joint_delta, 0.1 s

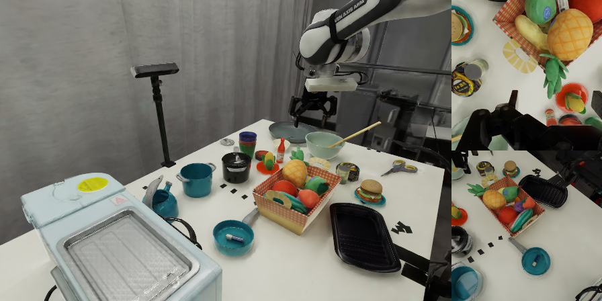R joints -8 37 -18 -87 13 122 19, 651 -272 238, 0 0 -100, 74 67 0, 88. Camera 355 531 563, 57 -69 -46, -77 -64 1

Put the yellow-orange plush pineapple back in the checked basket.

R511485495472497512508500
